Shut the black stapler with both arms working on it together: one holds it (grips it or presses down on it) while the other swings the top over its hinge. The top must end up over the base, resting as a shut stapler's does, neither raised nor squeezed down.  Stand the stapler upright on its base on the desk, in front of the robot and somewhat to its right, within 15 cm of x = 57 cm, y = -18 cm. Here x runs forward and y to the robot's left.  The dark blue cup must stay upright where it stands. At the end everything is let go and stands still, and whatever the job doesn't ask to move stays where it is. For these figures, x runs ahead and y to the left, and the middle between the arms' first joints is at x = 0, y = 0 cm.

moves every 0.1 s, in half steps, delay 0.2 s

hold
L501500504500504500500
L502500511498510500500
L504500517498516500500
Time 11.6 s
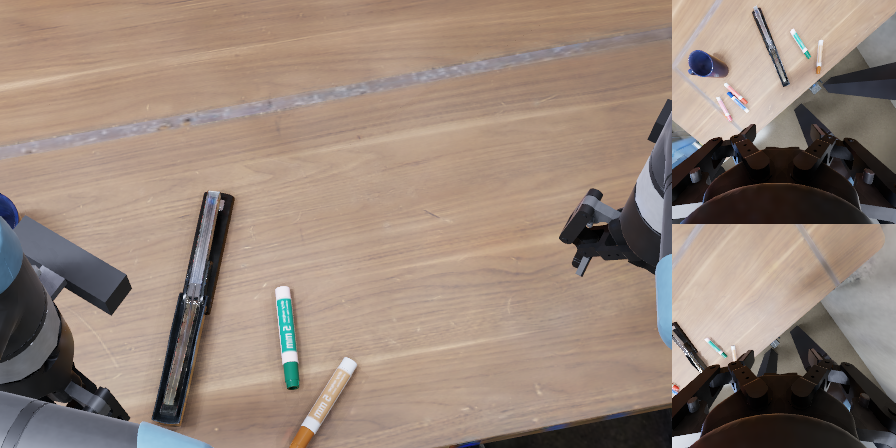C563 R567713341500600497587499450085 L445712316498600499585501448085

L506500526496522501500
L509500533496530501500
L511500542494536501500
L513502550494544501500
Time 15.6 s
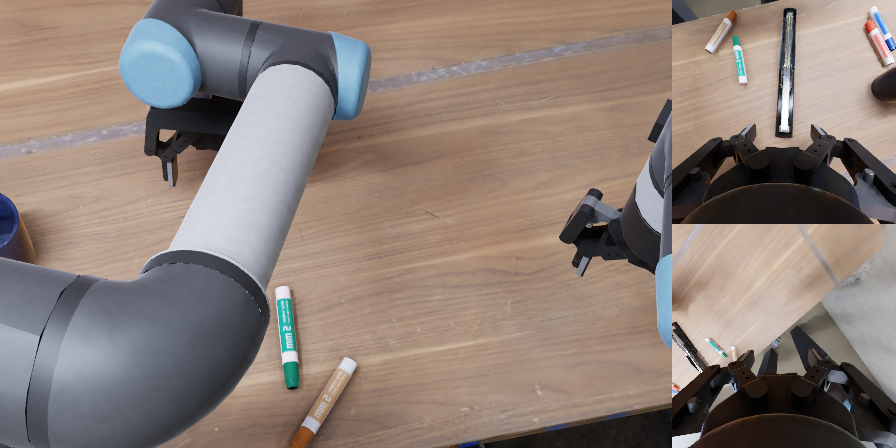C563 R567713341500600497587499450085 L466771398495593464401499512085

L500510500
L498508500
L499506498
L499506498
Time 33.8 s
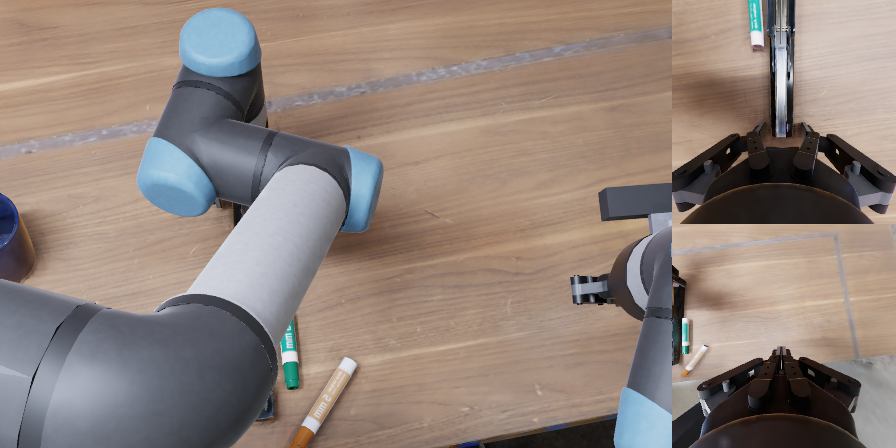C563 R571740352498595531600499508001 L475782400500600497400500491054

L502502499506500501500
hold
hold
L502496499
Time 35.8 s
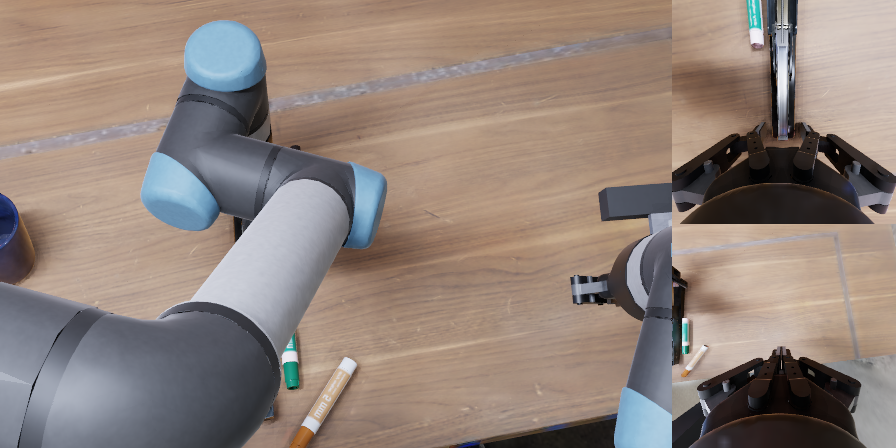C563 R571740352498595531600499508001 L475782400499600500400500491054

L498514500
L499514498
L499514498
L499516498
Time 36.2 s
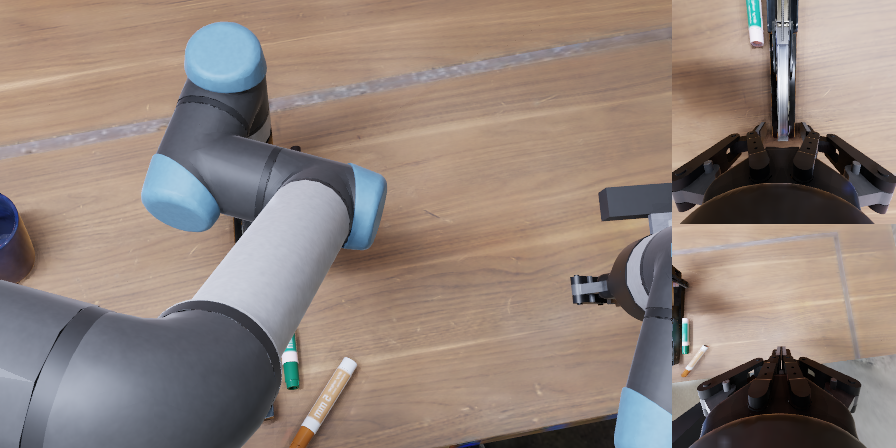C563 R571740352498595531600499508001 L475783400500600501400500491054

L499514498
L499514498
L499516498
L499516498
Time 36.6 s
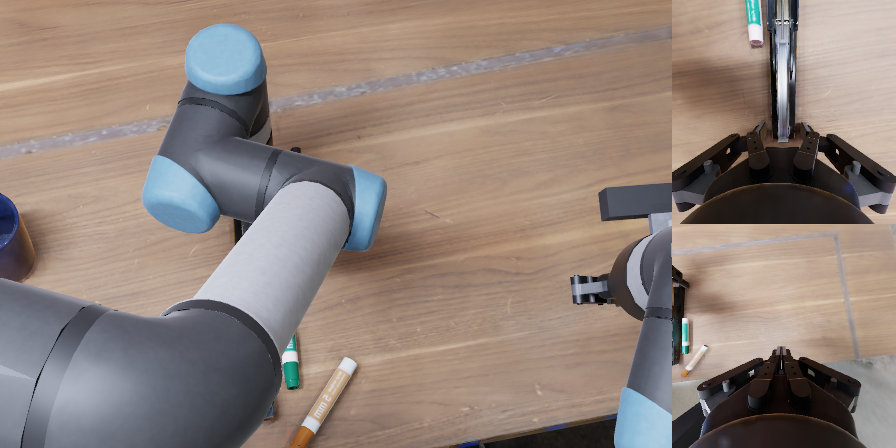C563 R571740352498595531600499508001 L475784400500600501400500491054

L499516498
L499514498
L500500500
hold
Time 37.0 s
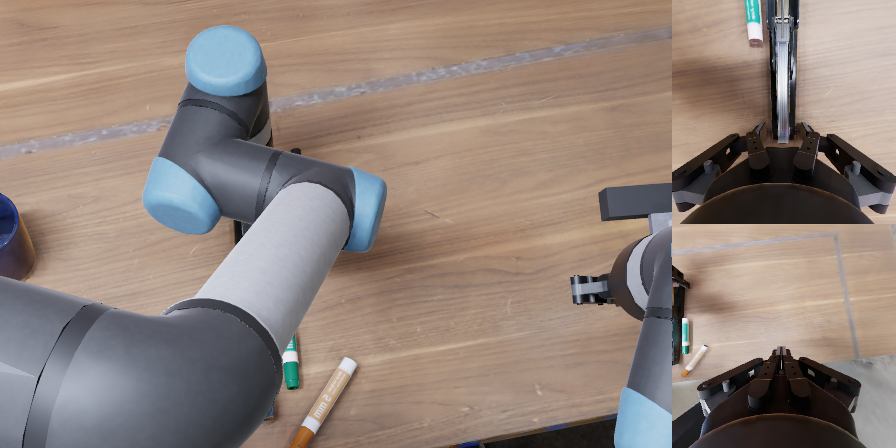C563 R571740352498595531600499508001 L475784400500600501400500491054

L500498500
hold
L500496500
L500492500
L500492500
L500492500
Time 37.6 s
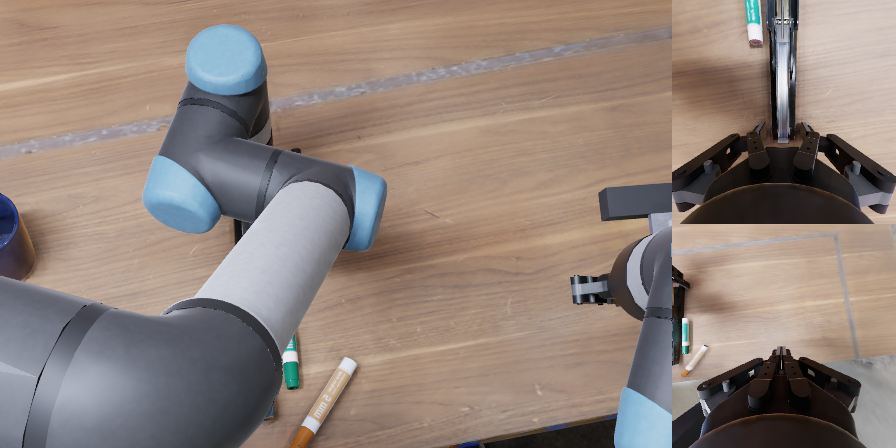C563 R571740352498595531600499508001 L475784400499600500400499491054

L500492502
L501494502
L501496502
hold
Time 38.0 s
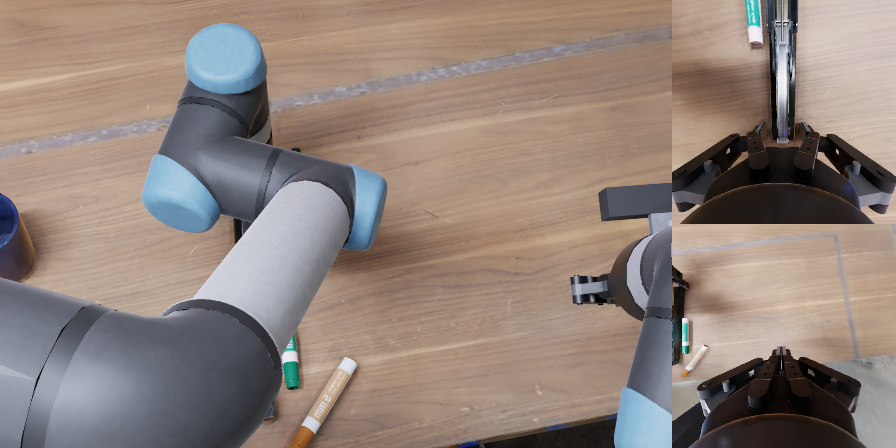C563 R571740352498595531600499508001 L475783400499600500400499491054

hold
hold
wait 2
L500502500502500500460
L500502500502500500460
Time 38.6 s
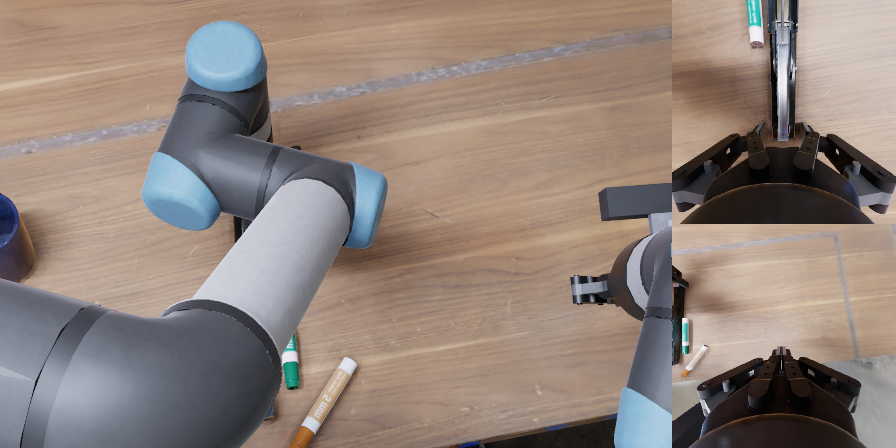C563 R571740352498595531600499508001 L475783400499600500400499491054

L500502500502500500460
hold
L499502498500500500460
L499502498500500500464
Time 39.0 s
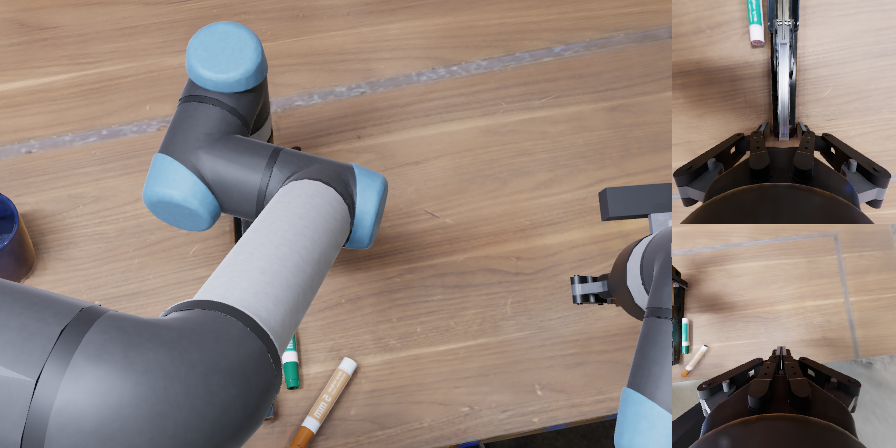C563 R571740352498595531600499508001 L476783400499600501400499491036

L499502498500500500464
L499502498498500500464
hold
hold
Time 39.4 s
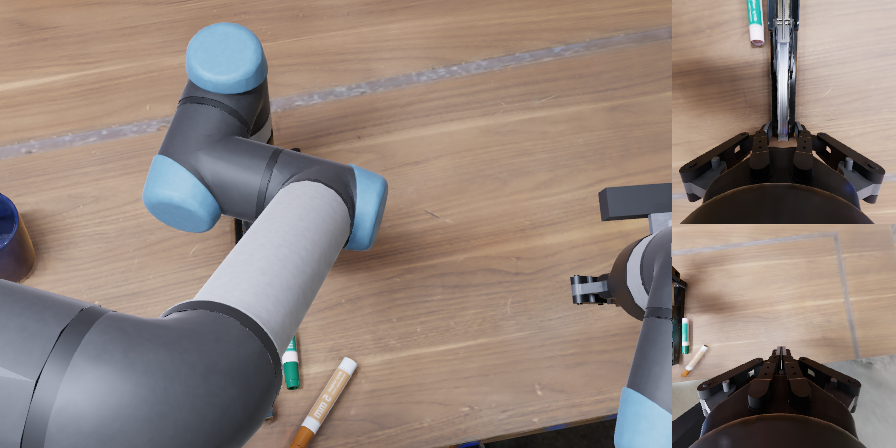C563 R571740352498595531600499508001 L476783400500600501400500491036

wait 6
L498490500
L498478500
L498466500
L500456502
R503512505504494501499 L500452502498500500490
R504522509508486502499 L499452504494500499490
R506532512512480503499 L499452504492500498490
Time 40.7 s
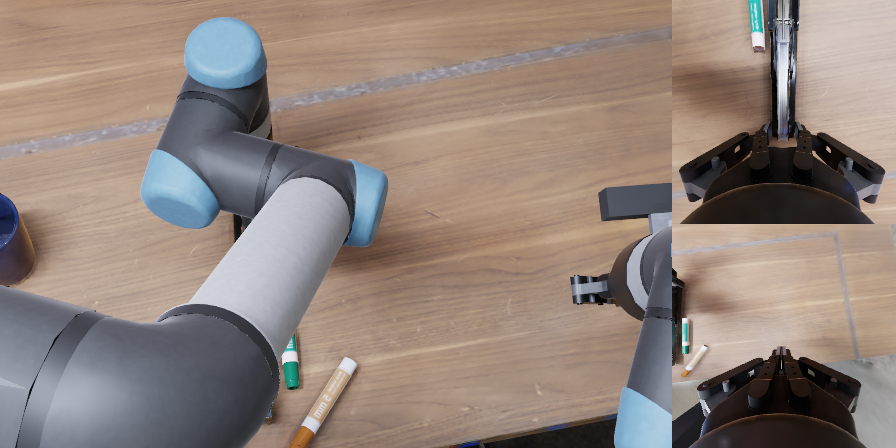C563 R571740352498595531600499508001 L475780399499600500400499491036

R506530510510482502499 L499462504492500498490
R506534512512480503499 L503470505492498498490
R506538512512478503499 L507476506490496498490
R505542514514476503499 L510480509490492498490
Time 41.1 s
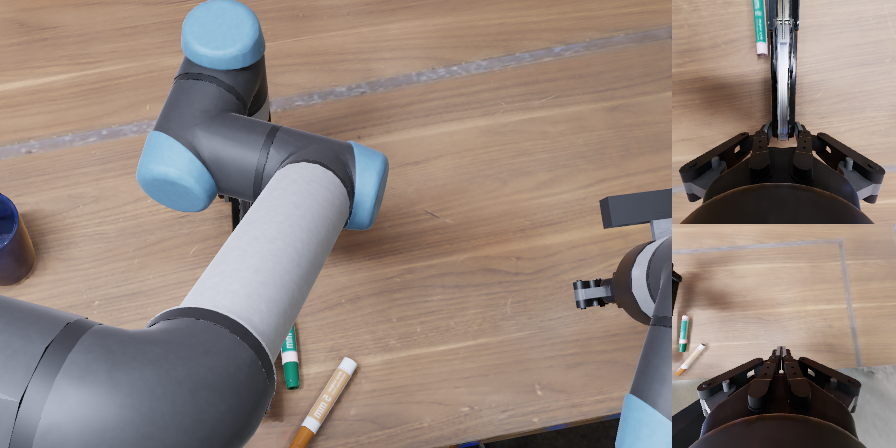C563 R572743354495594535599500516001 L475775399500600496400499491036

R504536511510480502499 L510484509492494498490
R503538513510478502499 L516490510490488498490
R503538513512478503499 L522496511490486500490
R505542515513476505499 L528498513488482499490
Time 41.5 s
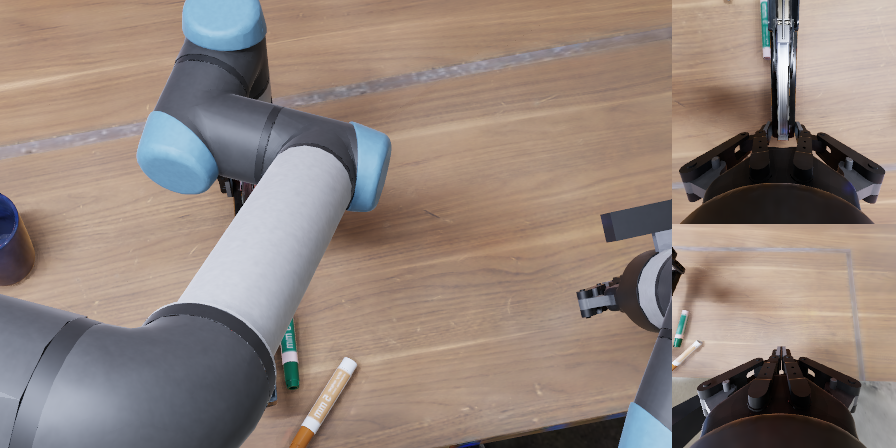C563 R572747355491592539597500524001 L477773400501600493401500489036

R503534513509480504499 L524500512490484500490
R501536513509480504499 L530502513490482498490
R501536513509480504499 L535502516490480498490
R501538515511478505499 L541502518488476497490
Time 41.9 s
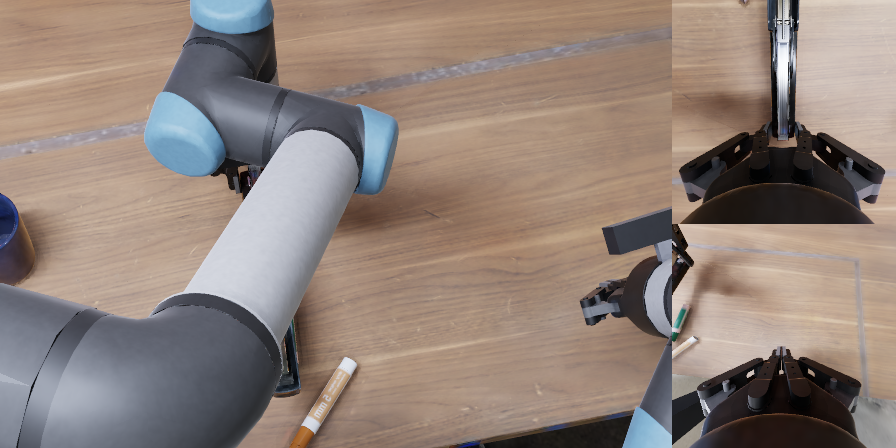C563 R573751357485589543594500534001 L480772401502599488402500481036

R501536513511480505499 L539502517490478498490
R501536515511478505499 L543502518492476498490
R499536514511478507499 L543502518494474499490
R498538516511478507499 L547502519496474499490
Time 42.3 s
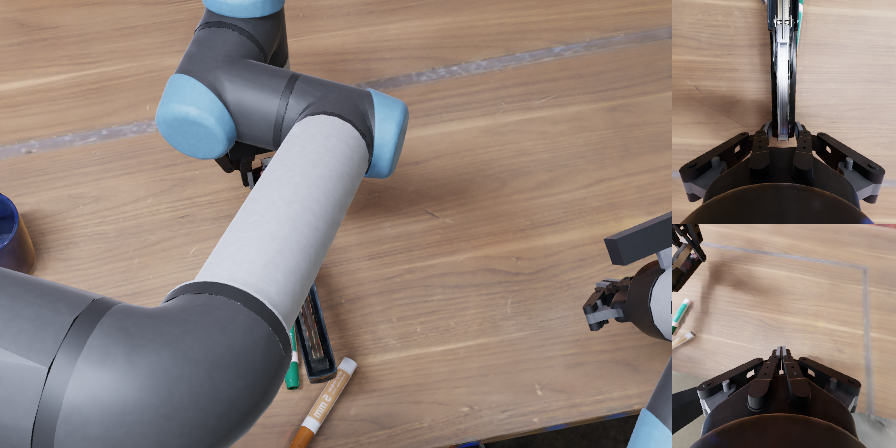C563 R573755359480587545591499541001 L484772403504599485404500473036

R499536514509480506499 L543504518498476500490
R497536514511478507499 L543504518498476500490
R496536516511478507499 L545504519498474500490
R496538516510476509499 L547502519498474500490
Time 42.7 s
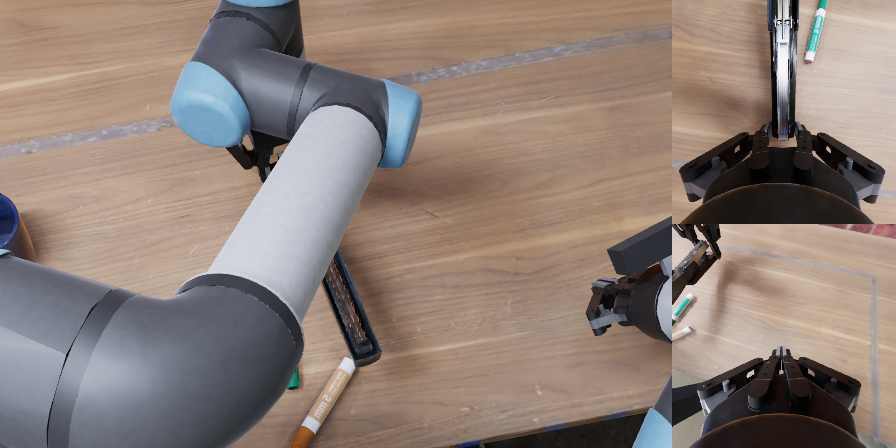C563 R573759361474585547587499549001 L489772405506599484407499463036

R496534516508480508499 L543502518500476500490
R494534517508478508499 L543502518500474498490
R492534517510478509499 L543502518500474498490
R492536519510478509499 L547502519500474498490
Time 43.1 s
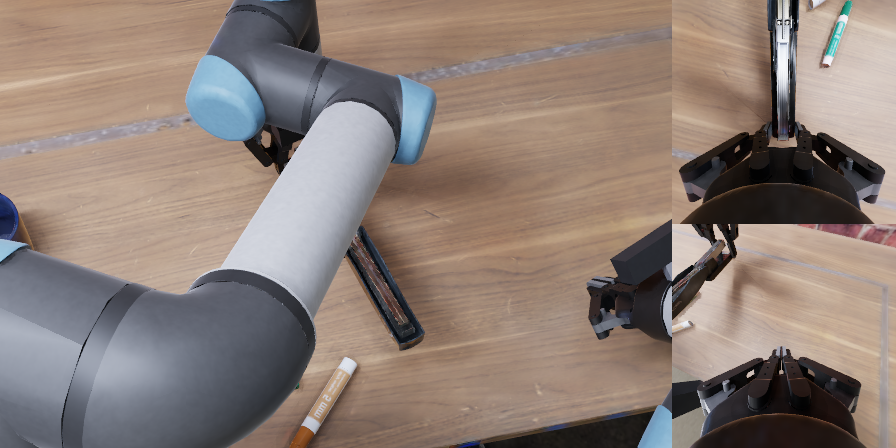C563 R573763363467582548582500557001 L494772407507599485411499454036

R492532517510480509499 L543502518500476500490
R490532518508478508499 L545504519500476500490
R489532520508478508499 L544504521500474500490
R487532522508476510499 L546504521500474500490
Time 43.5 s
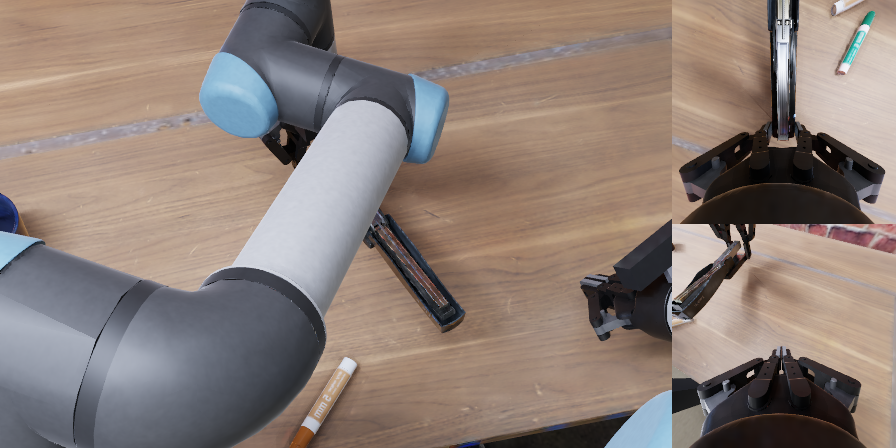C563 R572767366460578548576500565001 L499772409509599486417500444036

R489528522508480508499 L543502520500476500490
R486528524508478510499 L544502521500476500490
R484526525510478511499 L544502521500474498490
R482526526510478511499 L546502521500474498490
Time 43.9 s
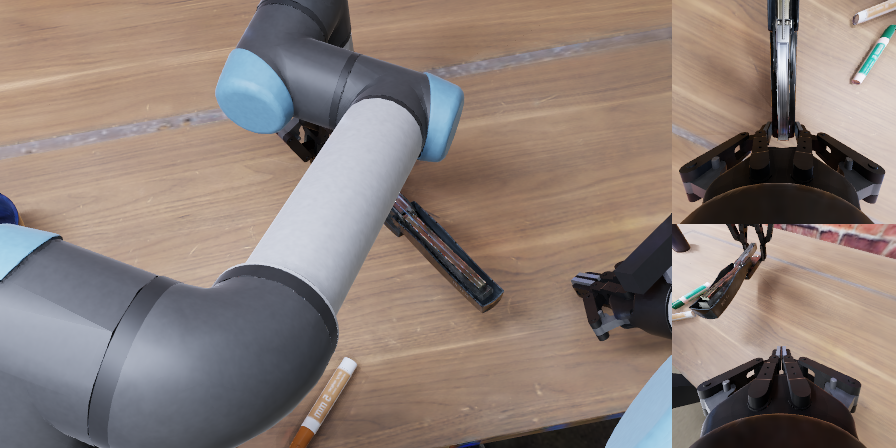C563 R570771368453575546570500571001 L503772410510599487423499436036

R482522523508480510499 L543502518500476498490
R480520524506484508499 L539502517500478498490
R476518523503490505499 L535502516500480500490
R474518525501494502499 L533502516500482500490
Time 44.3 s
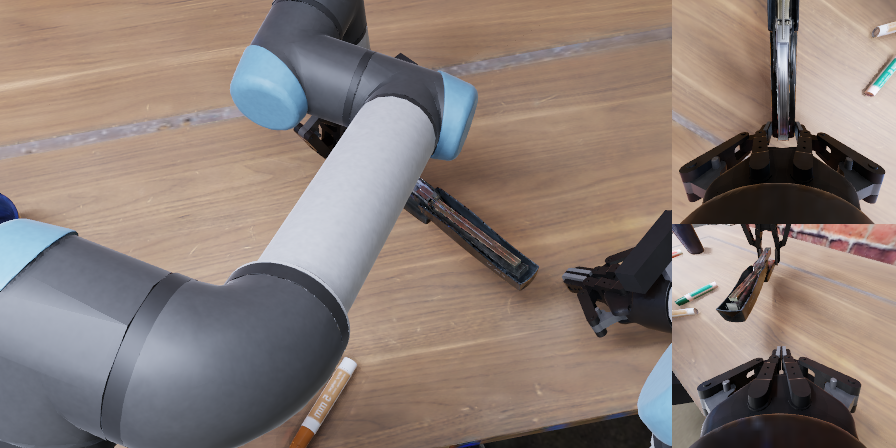C563 R569773371446572545564500577001 L508772412512599488430500429036

R474516525 L529502515500484500490
R477514521 L524510512501488502490
R477510519 L520516511503490503490
R480508516 L515520508505492505490
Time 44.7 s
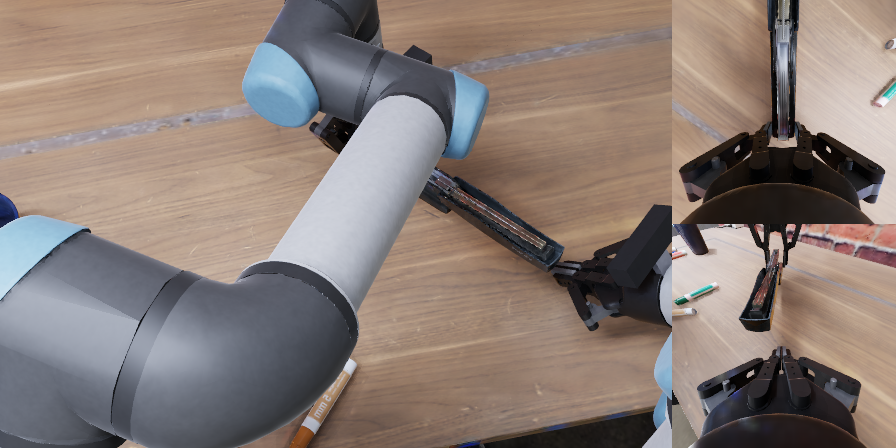C563 R566775374445571544562500578001 L511772414513599489435500424036

R485506511 L511522507506496508490
R490504508 L505524503506498508490
R493504504 L503526503506498510490
R496502501 L501526502506500508490
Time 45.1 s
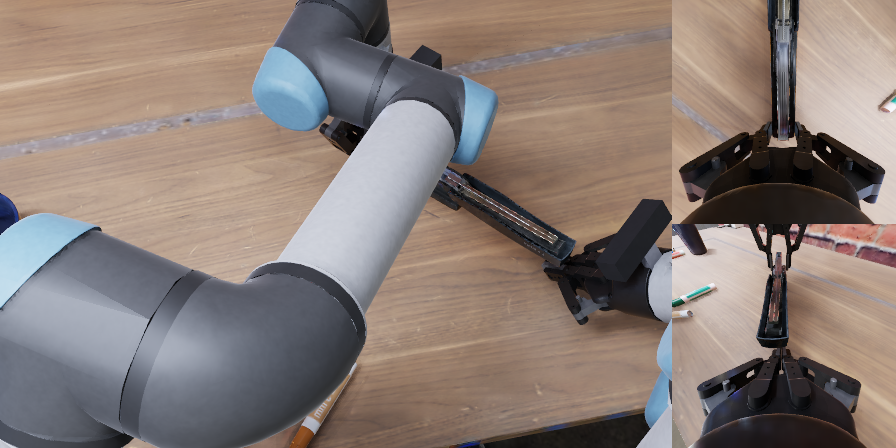C563 R564776375445571544562500578001 L513774415511599492437500422036

L501524502504500507490
L500522500504500507490
L502520500504500507490
L502520500504500507490
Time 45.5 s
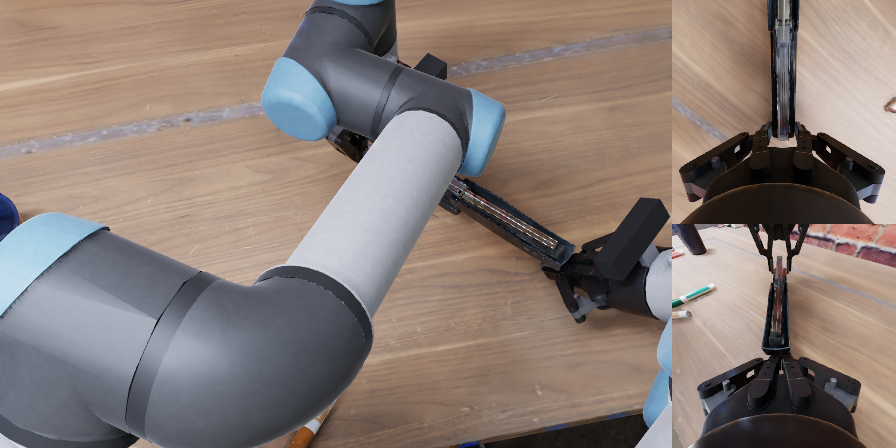C563 R564776376445571544562500578001 L513776415507600495438500422036

L502518500503500505490
L502518499503500505490
L502518499
L502516499503500505490
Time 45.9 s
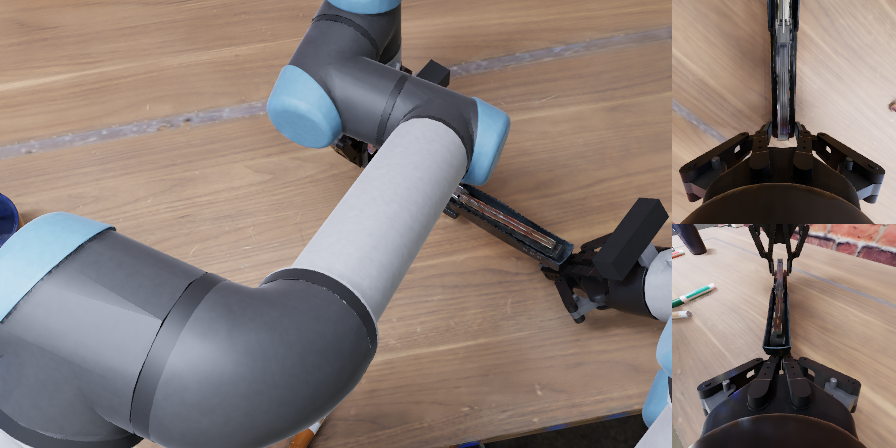C563 R563776376445571544562500578001 L513777415505600496438500422036

L502516499
L502516499
L502516499503500505490
L502516500
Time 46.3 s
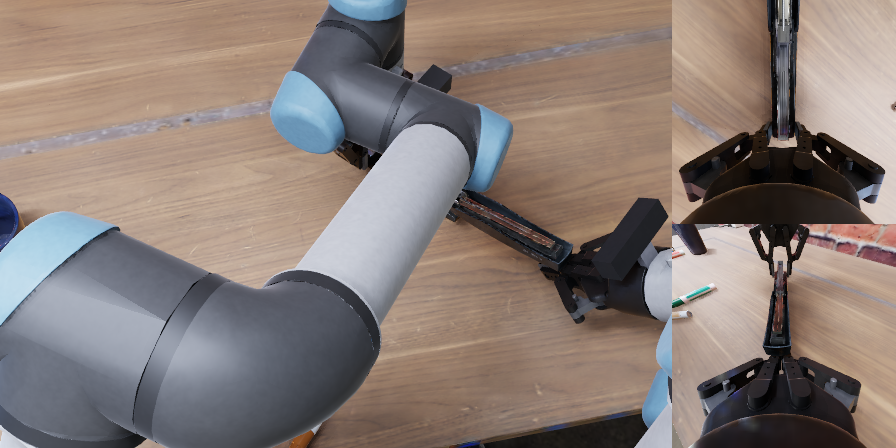C563 R563776376445571544562500578001 L513778415504600498438500422036

L502516500503500505490
L502516500
L502516500503500505490
L500516500
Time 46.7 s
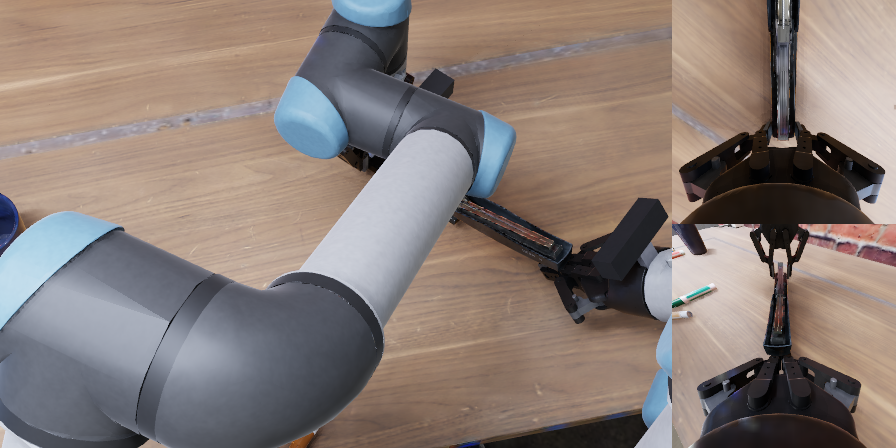C563 R563776375445571544562500578001 L513779415502600499438500422036

L500514498
L500512498
L500510498
L500508500
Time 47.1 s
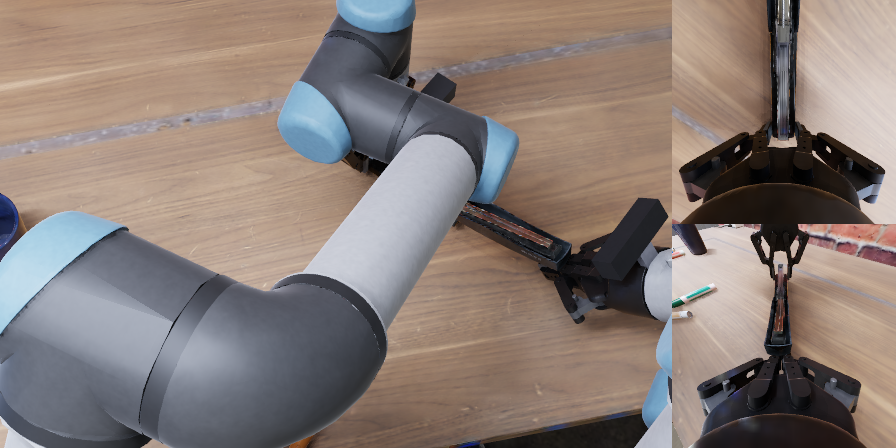C563 R563776375445571544562500578001 L513780415501600500438500422036

L502508500
L502506500
L502504500
hold
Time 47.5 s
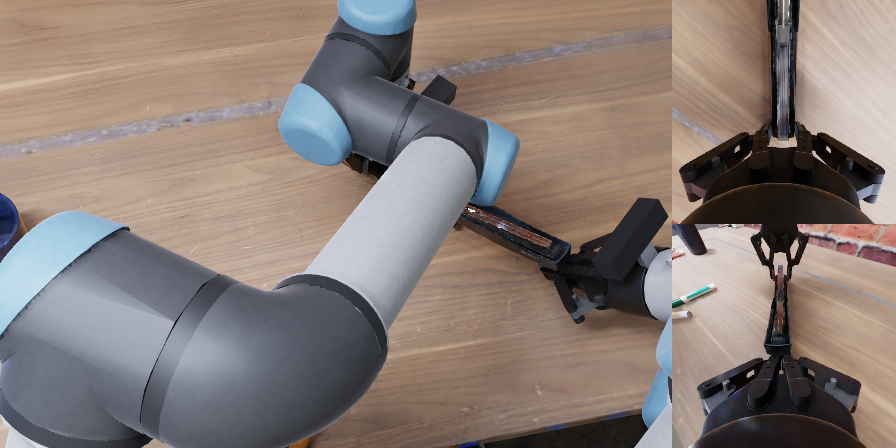C563 R563776375445571544562500578001 L513781415500600500438500422036

hold
hold
hold
hold
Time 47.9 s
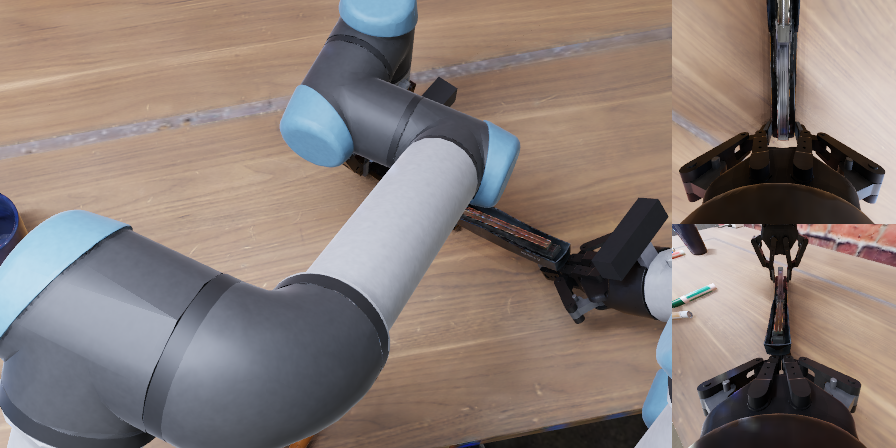C563 R563776376445571544562500578001 L513782415500600500438500422036

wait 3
L498502500
L498504500
L498506500
L498506500
L498508500
L499510498
L499512498
L499512498
L499512498
L499514498
L499514498
L499514498
L499512498
